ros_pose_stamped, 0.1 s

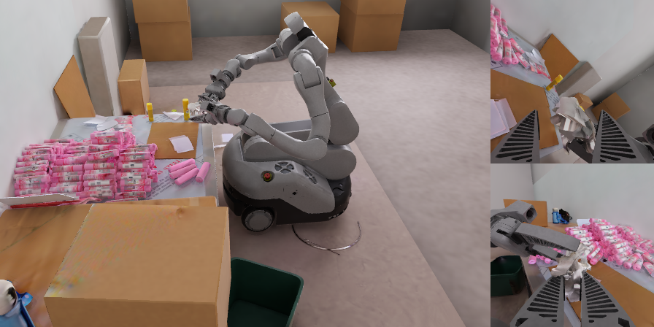R 435 -27 132, 55 79 -26, 82 -57 -1, 29. L 461 7 151, 60 -78 -21, -43 -53 73, 107. Base. Camera 431 1846 1084, -9 -82 -56, -99 11 0
right_pose: {position: {x: 0.4355, y: -0.0267, z: 0.1323}, orientation: {x: -0.706, y: -0.366, z: -0.537, w: 0.282}}
right_gripper: {position: 0.0290}
left_pose: {position: {x: 0.4606, y: 0.0072, z: 0.1514}, orientation: {x: 0.777, y: -0.029, z: 0.401, w: 0.485}}
left_gripper: {position: 0.1068}
base: {forward: 0.0000, left: 0.0000, turn_left: 0.000}

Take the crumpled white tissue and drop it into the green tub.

right_pose: {position: {x: 0.4353, y: -0.0265, z: 0.1325}, orientation: {x: -0.706, y: -0.366, z: -0.537, w: 0.282}}
right_gripper: {position: 0.0000}
left_pose: {position: {x: 0.4634, y: 0.0042, z: 0.1509}, orientation: {x: 0.777, y: -0.029, z: 0.401, w: 0.485}}
left_gripper: {position: 0.1088}
base: {forward: -0.0002, left: 0.0000, turn_left: 0.000}
